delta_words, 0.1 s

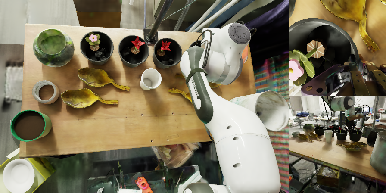R 390 735 291, 10 99 9, -68 14 -72, 4. Camera 842, 20 97 16, 98 -21 0

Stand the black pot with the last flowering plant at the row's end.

R right 3 down 9 away 9 tipaway 1 tipright 1 close 4
